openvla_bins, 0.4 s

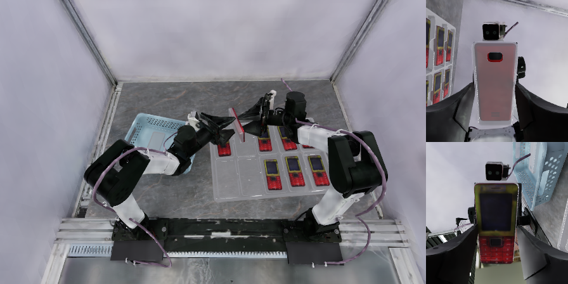R 108 -74 796, -96 -12 27, 14 63 76, 55. L 66 -62 794, 73 -59 34, -13 -62 -78, 60. Camera 857, -3 -50 -87

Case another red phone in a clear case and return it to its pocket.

129 128 128 128 130 131 115 127 128 128 129 127 127 127
